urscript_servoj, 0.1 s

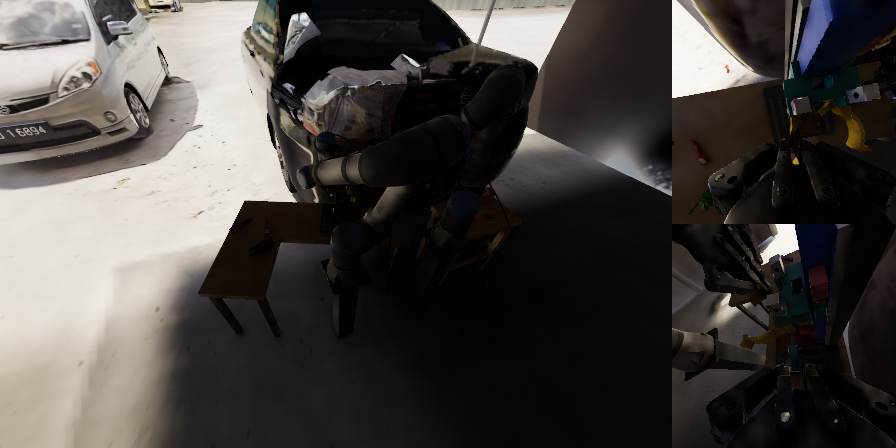R joints -52 -96 -140 -8 121 -17, 354 27 699, -2 63 -78, 87 -37 -32, 16. L joints -73 -71 -141 -50 80 49, 366 177 719, 19 -13 -97, -55 -84 1, 9. Camera -509 482 1448, 66 -24 -71, -35 -94 0
servoj([-0.9120, -1.6733, -2.4464, -0.1461, 2.1096, -0.3024]) # right
rq_move(209) # right
servoj([-1.2665, -1.2339, -2.4598, -0.8771, 1.3895, 0.8566]) # left
rq_move(230) # left

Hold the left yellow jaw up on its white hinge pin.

servoj([-0.9076, -1.6778, -2.4428, -0.1415, 2.1070, -0.2973]) # right
rq_move(254) # right
rq_move(254) # left
